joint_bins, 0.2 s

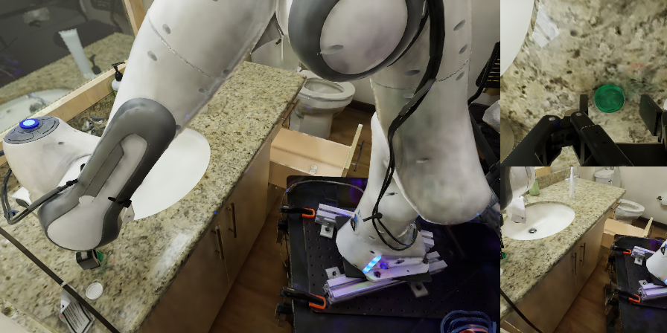R joints 6 26 2 -113 5 148 -28, -97 642 26, -8 13 -99, -86 -51 0, 55. Camera -356 276 608, 68 4 -73, 6 -100 0

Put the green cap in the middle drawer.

128 129 128 128 128 129 128 158
